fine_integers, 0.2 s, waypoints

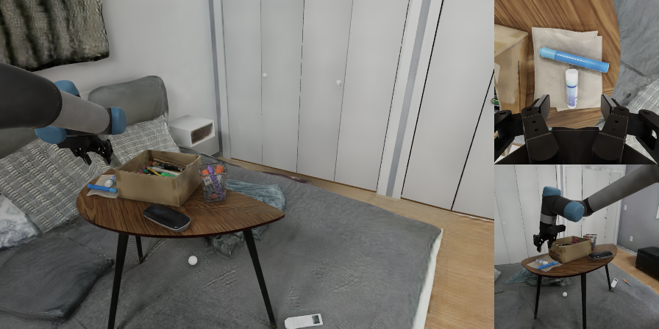R 822 274 114, 36 1 -93, -7 100 -2, 60. Camera -159 -383 566, 91 12 -40, 13 -99 -1
82190,27449,11356,-1066,27736,-53,5979

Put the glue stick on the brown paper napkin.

done
